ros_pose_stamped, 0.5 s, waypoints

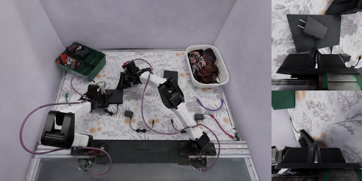R 403 165 16, 12 75 -65, 18 -66 -73, 0. L 277 222 18, 54 -28 -79, -9 -96 28, 0. Camera -188 19 950, 52 2 -85, 0 -100 -2
right_pose: {position: {x: 0.4027, y: 0.1650, z: 0.0156}, orientation: {x: -0.905, y: -0.058, z: -0.091, w: 0.411}}
right_gripper: {position: 0.0000}
left_pose: {position: {x: 0.2773, y: 0.2220, z: 0.0179}, orientation: {x: 0.947, y: -0.003, z: 0.287, w: 0.146}}
left_gripper: {position: 0.0000}

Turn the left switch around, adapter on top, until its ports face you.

right_pose: {position: {x: 0.3730, y: 0.1444, z: 0.0124}, orientation: {x: -0.907, y: -0.068, z: -0.099, w: 0.405}}
left_pose: {position: {x: 0.2950, y: 0.2410, z: 0.0198}, orientation: {x: 0.946, y: -0.010, z: 0.289, w: 0.149}}
